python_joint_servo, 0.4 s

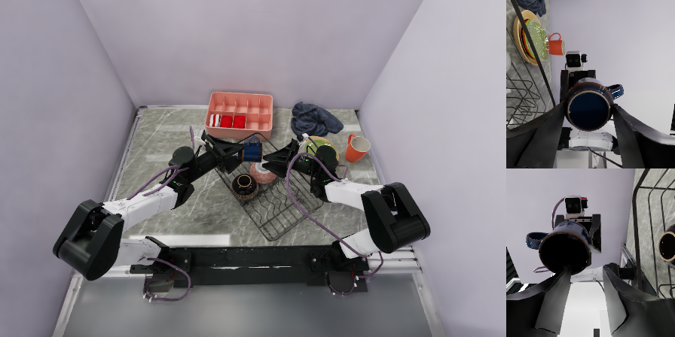R joints 18 86 31 55 -47 91, 285 -54 227, 40 91 0, -2 1 -100, 45. L joints -29 77 33 42 22 -89, 297 33 258, 63 -78 -1, 2 0 100, 66. Camera -126 10 857, 51 -2 -86, -1 -100 2
right.servo_j([0.319, 1.504, 0.533, 0.960, -0.822, 1.590])
right.gripper.move(0.045)
left.servo_j([-0.511, 1.350, 0.582, 0.739, 0.381, -1.557])
left.gripper.move(0.066)

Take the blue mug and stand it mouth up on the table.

right.servo_j([0.378, 1.553, 0.567, 0.985, -0.726, 1.594])
right.gripper.move(0.046)
left.gripper.move(0.025)
